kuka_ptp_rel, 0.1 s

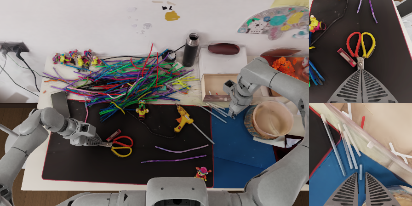R joints 44 -53 -118 -91 92 -69 -2, 448 -332 25, -5 -7 -100, 60 -80 3, 17. L joints 87 80 -16 -108 -12 2 -70, 307 312 41, -4 -42 -90, -99 10 0, 0. Camera -15 40 1256, 39 1 -92, 0 -100 -1

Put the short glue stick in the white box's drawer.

R: PTP_REL {A1 -0.17, A2 0.06, A3 0.14, A4 0.25, A5 0.49, A6 0.11, A7 -0.54}
